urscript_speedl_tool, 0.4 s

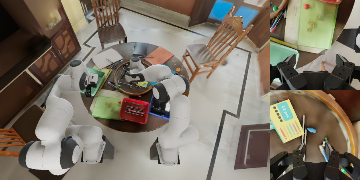R -5 1169 756, -4 100 -2, -68 -4 -73, 45. L -327 948 528, 2 100 -1, -1 -1 -100, 85. Camera 1257, 1 87 50, 100 -1 0

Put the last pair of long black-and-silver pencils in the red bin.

speedl(in_tool([-0.010, -0.032, 0.013, 0.02, 0.01, 0.07]), a=5) # right
rq_move(119) # right
speedl(in_tool([0.000, 0.000, 0.000, 0.00, 0.00, 0.00]), a=5) # left
rq_move(0) # left
